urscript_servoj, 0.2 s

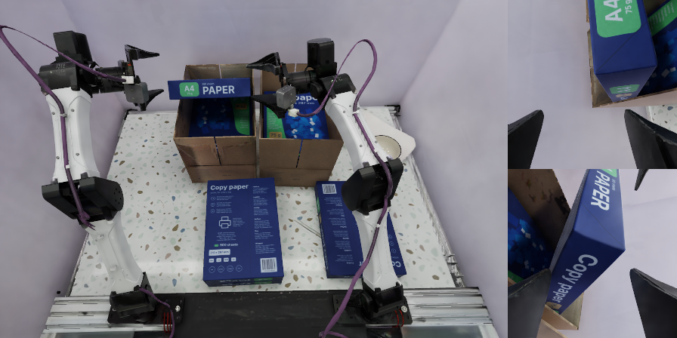R joints 16 137 148 -35 -76 -98, 515 13 344, -7 99 -10, 27 11 96, 87. L joints 12 126 150 -70 68 110, 520 261 377, 44 -86 -27, -47 4 -88, 87. Camera -80 -1 851, 54 1 -84, 0 -100 -2
servoj([0.2798, 2.3969, 2.5819, -0.6143, -1.3302, -1.7131]) # right
rq_move(0) # right
servoj([0.2035, 2.2007, 2.6262, -1.2198, 1.1898, 1.9159]) # left
rq_move(0) # left

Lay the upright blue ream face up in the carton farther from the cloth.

servoj([0.1962, 2.3634, 2.5879, -0.7250, -1.3976, -1.8602]) # right
servoj([0.2769, 2.1818, 2.5944, -1.3497, 1.3342, 1.9520]) # left
rq_move(1) # left
